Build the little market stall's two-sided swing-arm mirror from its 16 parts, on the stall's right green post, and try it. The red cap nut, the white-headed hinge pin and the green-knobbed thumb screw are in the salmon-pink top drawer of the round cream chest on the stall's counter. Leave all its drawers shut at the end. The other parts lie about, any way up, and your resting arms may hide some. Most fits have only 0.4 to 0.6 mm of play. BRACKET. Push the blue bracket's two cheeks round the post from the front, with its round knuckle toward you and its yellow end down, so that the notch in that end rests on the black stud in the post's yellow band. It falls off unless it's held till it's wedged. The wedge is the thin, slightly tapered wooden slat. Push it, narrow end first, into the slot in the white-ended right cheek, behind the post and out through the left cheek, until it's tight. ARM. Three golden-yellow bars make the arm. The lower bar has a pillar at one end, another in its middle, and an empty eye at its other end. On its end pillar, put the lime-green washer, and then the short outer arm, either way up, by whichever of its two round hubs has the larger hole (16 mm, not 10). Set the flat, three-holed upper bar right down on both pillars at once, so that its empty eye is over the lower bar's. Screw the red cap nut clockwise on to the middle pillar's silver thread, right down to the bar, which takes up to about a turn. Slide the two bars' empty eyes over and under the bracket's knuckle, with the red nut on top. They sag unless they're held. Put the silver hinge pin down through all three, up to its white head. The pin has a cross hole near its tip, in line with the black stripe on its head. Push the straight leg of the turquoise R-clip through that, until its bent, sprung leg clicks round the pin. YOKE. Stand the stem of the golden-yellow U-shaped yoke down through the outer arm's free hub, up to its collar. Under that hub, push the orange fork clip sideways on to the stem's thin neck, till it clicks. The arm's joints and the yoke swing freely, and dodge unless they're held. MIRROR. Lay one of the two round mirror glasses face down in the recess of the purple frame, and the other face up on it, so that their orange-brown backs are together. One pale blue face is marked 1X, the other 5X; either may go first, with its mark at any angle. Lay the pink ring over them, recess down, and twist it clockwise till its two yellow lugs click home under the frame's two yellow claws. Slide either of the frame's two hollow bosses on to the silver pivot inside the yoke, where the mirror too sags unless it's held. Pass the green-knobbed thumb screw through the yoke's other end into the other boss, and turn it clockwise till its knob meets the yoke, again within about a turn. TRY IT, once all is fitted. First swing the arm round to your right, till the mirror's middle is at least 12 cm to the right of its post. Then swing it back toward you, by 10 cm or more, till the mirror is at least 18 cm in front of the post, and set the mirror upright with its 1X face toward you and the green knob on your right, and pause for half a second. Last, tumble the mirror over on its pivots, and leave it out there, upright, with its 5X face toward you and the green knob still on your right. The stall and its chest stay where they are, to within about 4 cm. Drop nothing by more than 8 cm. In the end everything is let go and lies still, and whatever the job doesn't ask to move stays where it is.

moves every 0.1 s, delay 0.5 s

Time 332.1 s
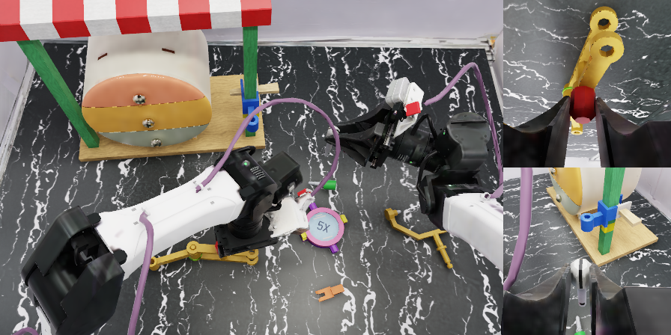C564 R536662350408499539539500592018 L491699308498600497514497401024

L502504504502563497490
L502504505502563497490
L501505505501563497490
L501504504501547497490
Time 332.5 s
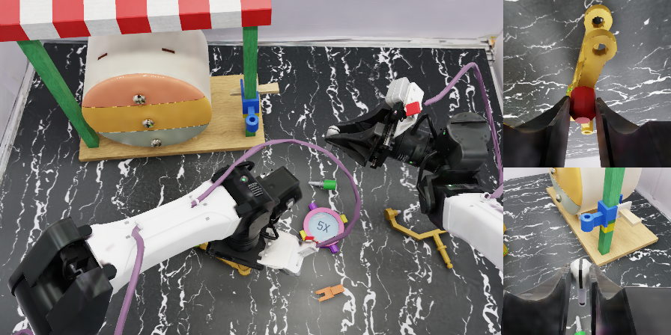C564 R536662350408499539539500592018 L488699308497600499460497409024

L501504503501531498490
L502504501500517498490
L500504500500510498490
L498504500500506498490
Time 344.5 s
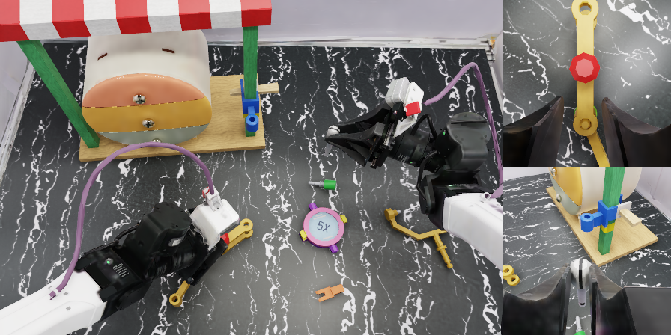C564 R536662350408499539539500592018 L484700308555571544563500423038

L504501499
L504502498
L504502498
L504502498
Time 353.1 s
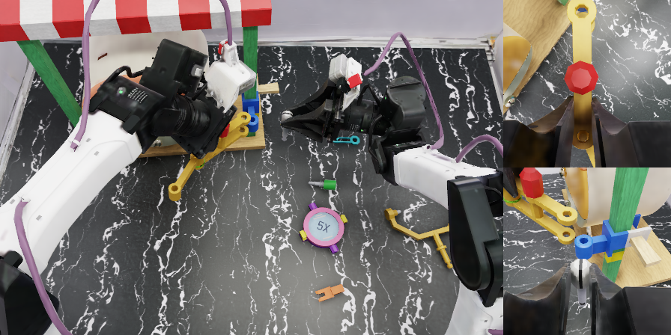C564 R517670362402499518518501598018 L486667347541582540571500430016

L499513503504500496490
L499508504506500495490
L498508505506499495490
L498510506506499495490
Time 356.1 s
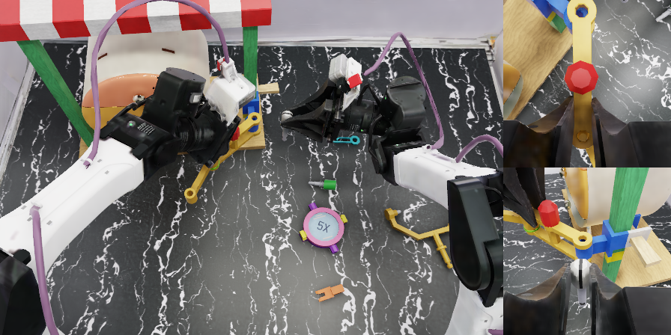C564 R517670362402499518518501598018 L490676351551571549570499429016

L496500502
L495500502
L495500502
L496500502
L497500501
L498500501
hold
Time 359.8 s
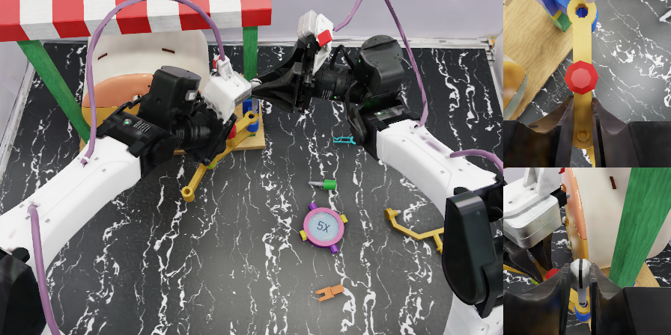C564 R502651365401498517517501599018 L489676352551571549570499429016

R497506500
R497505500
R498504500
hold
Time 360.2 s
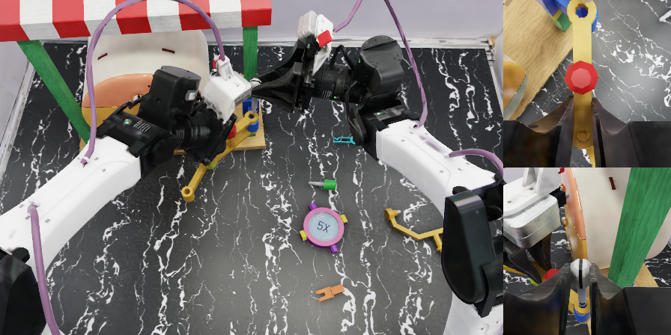C564 R502651365401497517517500599018 L489676352551571549570499429016

hold
hold
hold
hold
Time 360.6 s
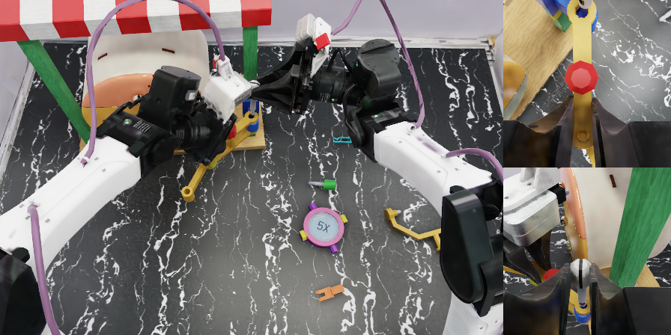C564 R501652365402497517517501598018 L489676352551571549570499429016

hold
R500501500 L500500499
R500503500 L501500499
R500504500 L501500498
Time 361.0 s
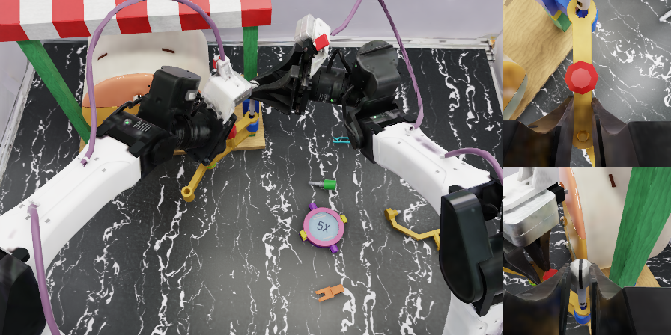C564 R501652365402497518518501598018 L489676352551571549570499429016

R500506500 L502500498
R500505500 L502500498
R500503500
hold
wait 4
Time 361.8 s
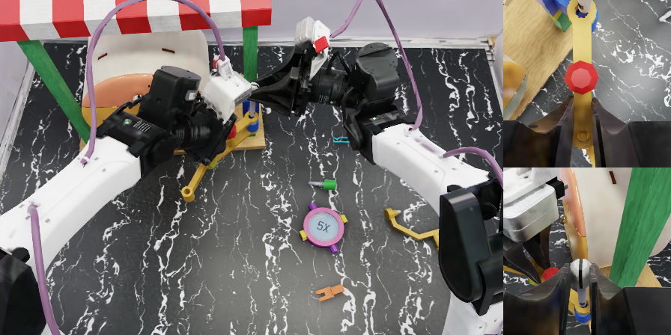C564 R501654365402497518518501598018 L489676352551571549570499429016

R500501500 L501501499
L501501498
R500502500 L502502498
R500503500 L502502497
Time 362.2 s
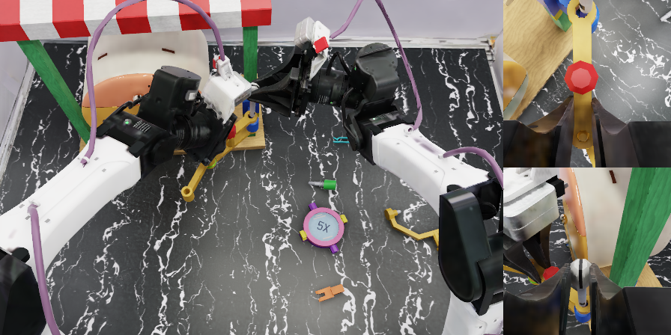C564 R501653365402497518518501598018 L489676352551571549571499429016

R500503500 L502502497
R500502500 L502502497
L502502498
L502502498
L501502498
L501502498
L501503498
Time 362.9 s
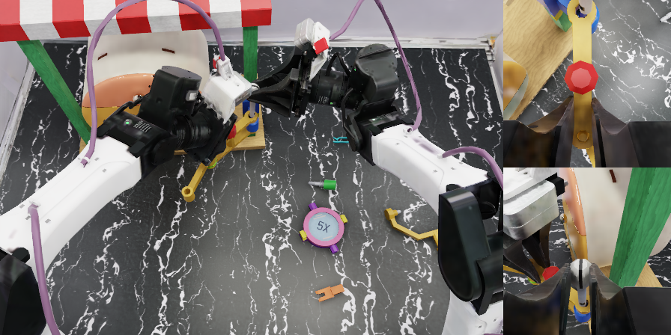C564 R501654365402497518518501598018 L489676352550571550571499430016

L500502498
L500502498
L499502498
L499502498
L499502498
L499502498
L499502499
hold
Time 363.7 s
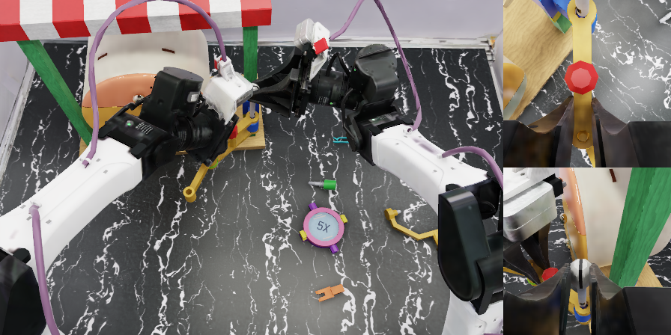C564 R501654365402497518518501598018 L489677352551570550571499429016

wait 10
R500502500
R500504500
R500506500
R500507500
R500506500
R500506500
R500508500
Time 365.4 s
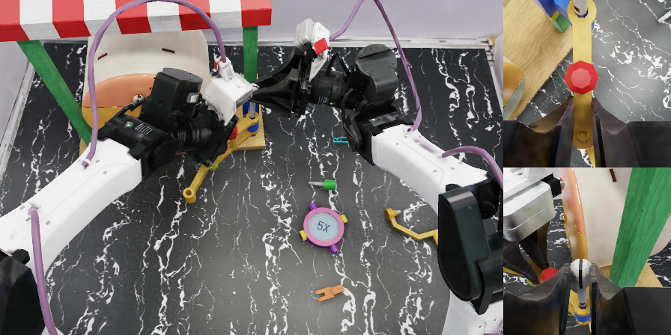C564 R501654365402497518518501598018 L489677351551570550571499429016

R500509501
R499511501
R499513501
R500515501
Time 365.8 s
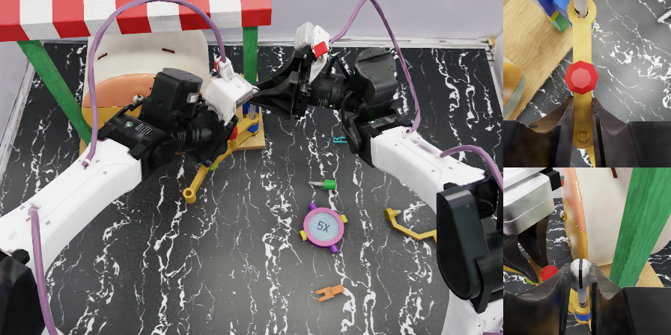C564 R501655365402496518518500598018 L489677351551570549570499429016

R500516501497501500490
R500516502496501499490
R500516502496501499490
R500516503495501499490
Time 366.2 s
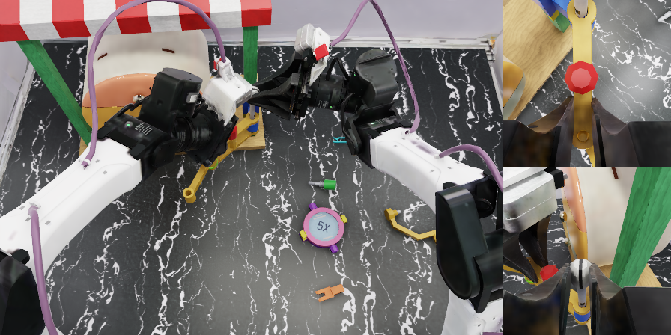C564 R501656365402496517517499598018 L489677351551570550571499429016

R500514503495501499490
R500507502497501499490
R500504501
hold
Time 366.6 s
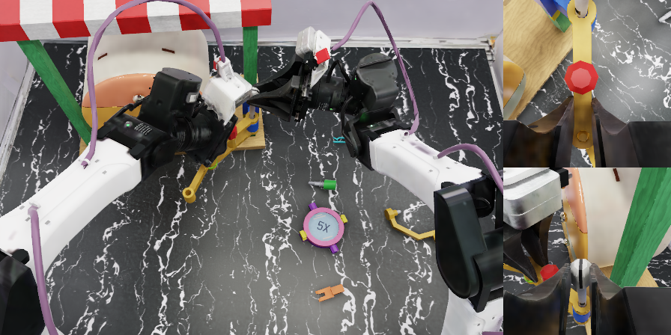C564 R501656365402494517517497598018 L489677351551570550571499429016

hold
hold
hold
R500498500
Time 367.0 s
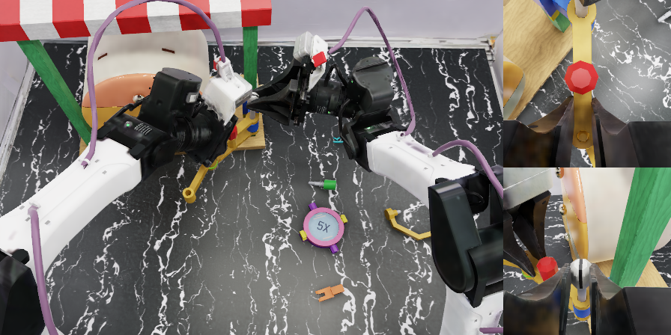C564 R501660365402496517517500599018 L489677351551570549571498429016

R500497500
R500497500
R500497499
R500497499
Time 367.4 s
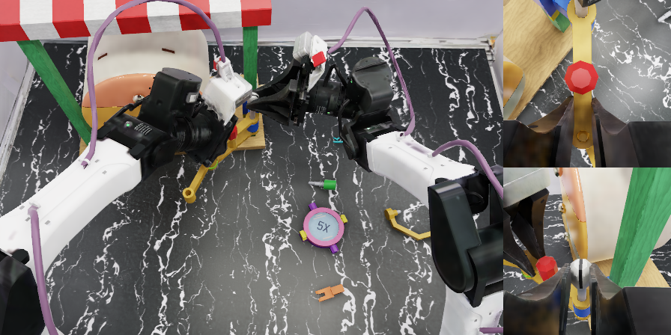C564 R501661365402496518518501598018 L489677351551570549571498429016

R500499499
R500501499
R500504499
R500506499
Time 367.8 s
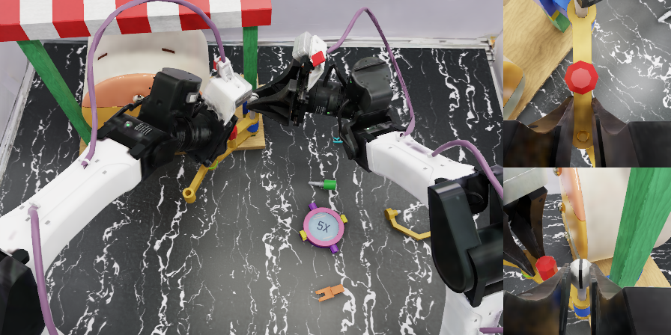C564 R501661365402497518518502598018 L489677351551570549571498429016

R500509499
R500510499
R500512499
R500514500
R500516500
R500518500
R500519500
R500518500
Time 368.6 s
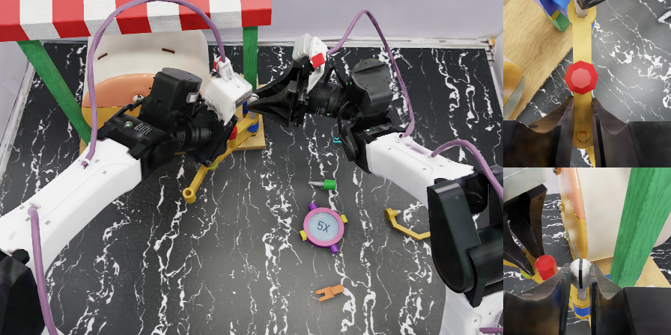C564 R501661365402496519519501598018 L489677351551570549571498429016

R500518500
R500520500
R500523500
R500500500500500500490
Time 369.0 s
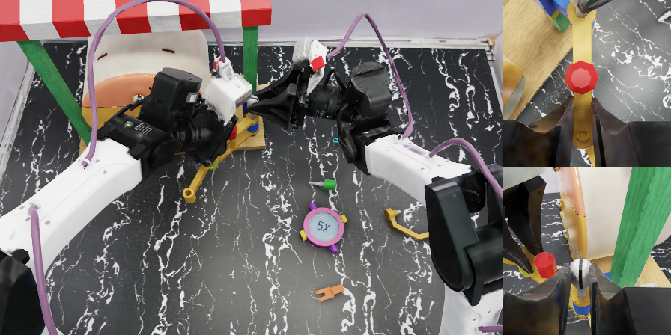C564 R501663365402496519519501598018 L489677351551570549571498429016

hold
hold
hold
R499501501498500498490
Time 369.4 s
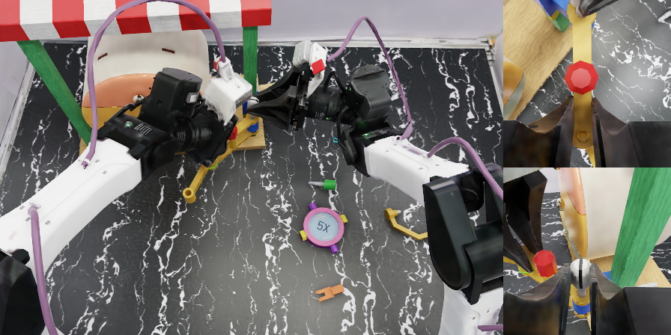C564 R501663365402495519519499598018 L489677351551570549571498429016

R499502502496500497490
R499502501496500497490
R499500501
R500501500
R500502500
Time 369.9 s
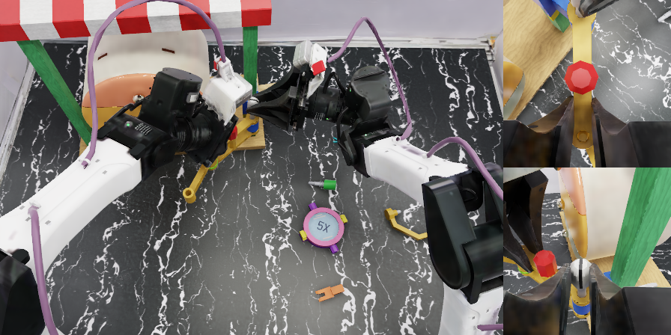C564 R501664365402495519519499598018 L489677351551570549571498429016

R500504499
R500506499
R500507499
R500509499
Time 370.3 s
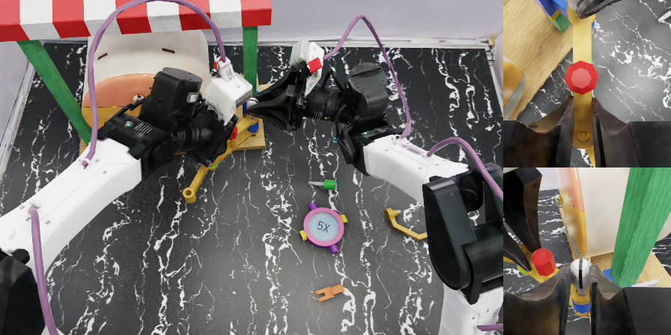C564 R501665366402498519519502598018 L489677351551570549571499429016

R500509499
R500509499
R500509499
R500509499
R500508499
R500508499
R500508500
R500508500
R500507500
R500507500
R500507500
R500506500
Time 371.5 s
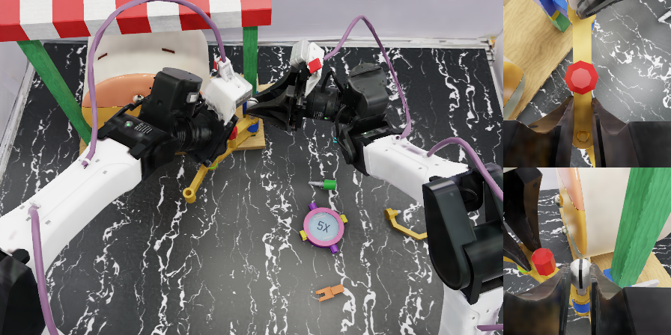C564 R501665366402497519519501598018 L489677351551570549571499429016

R500506500
R500506500
R501506500 L500499499
R501506500498500498490 L500499498
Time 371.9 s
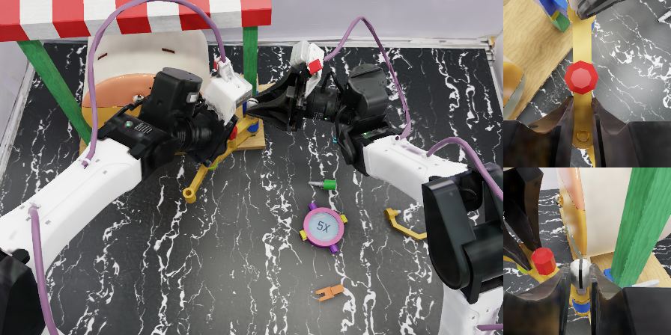C564 R501665365402497519519501598018 L489677351551570549571499429016

R501507500 L500499499
R501508500 L500499499
R501508500 L499499499
R501509501 L500498499
R501509501 L500499499
R501509501 L499499499
R501509501497500499490 L500499499
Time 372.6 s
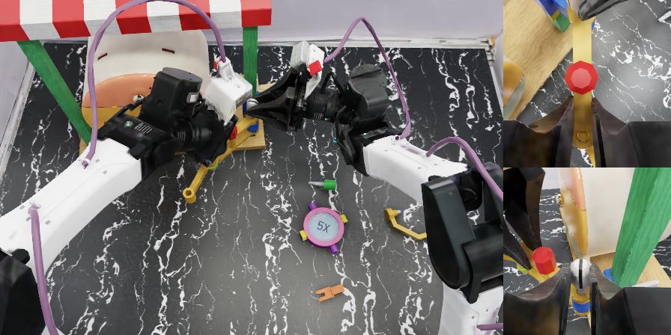C564 R501665365402497518518500598018 L489677351551570549571499429016

R501509501 L500499499
R501509501
R501509501497501499490
R501509501497501498490
R501509501497501498490
R501509501497501499490
R501509501497501499490
R501509501497501498490
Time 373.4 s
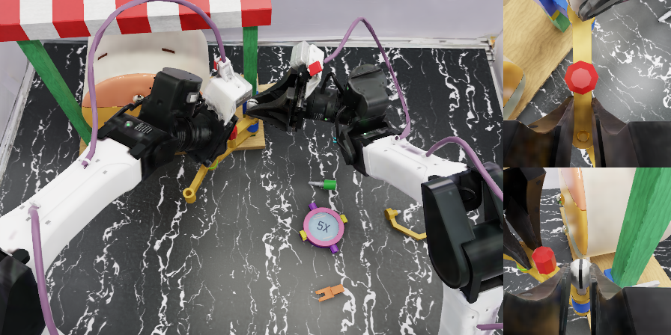C564 R501665365402497518518499598018 L489677351551570549571499429016

R501509501497501498490
R501509501497501498490
R501509501497501498490
R501509501497501498490
R501509501497501499490
R501509501497501498490
R501509501497501498490
R501509501497501498490
R501509501497501499490
R501507501497501499490
R501497500
R502491500
R501491500
R501492499
R500492499501499501490
R500493499502499502490
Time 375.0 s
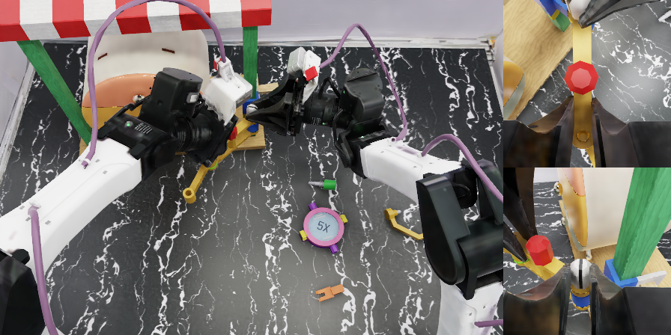C564 R501670365402499519519501598018 L489677351551570550571499429016

R499494499502499502490
R499495499502500502490
R499497499502500502490
R500498499502500502490
R500498499502500502490
R500498499
R500498499
R500498499
R500498499
R499498500
R499498500
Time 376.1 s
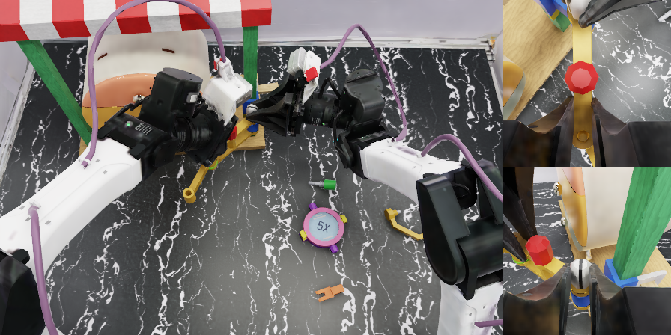C564 R501670365402499519519501598018 L489677351551570550571499429016

R499498500
R500498500
R500498500
R499498500
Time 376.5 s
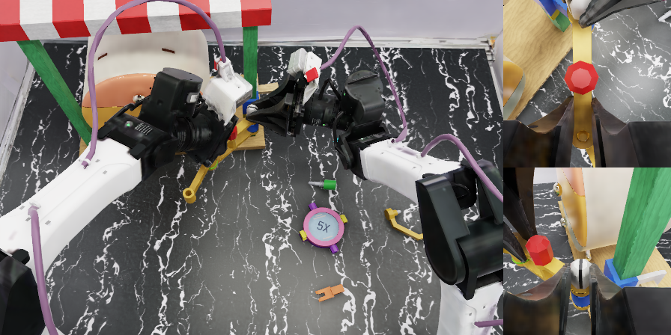C564 R501670365402498520520501598018 L489677351551570549571499429016

R499498500
R499498500
R500498500
hold
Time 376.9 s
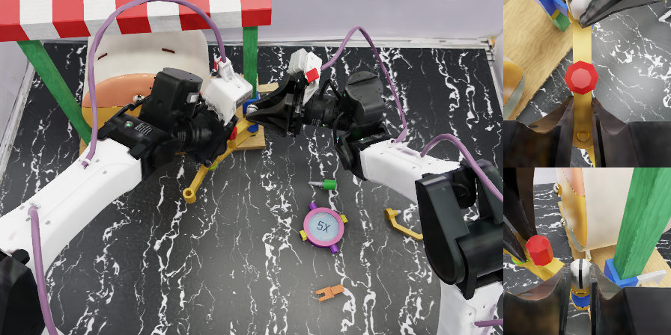C564 R501670365402498520520501598018 L489677351551571550571499429016

R500498500
R500498500
R500498500
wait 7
R499500500502499500490 L500499500
R499501500503499500490 L501499501
R499503500503499500490
R499505500
R500506501
R500507501
R500508502
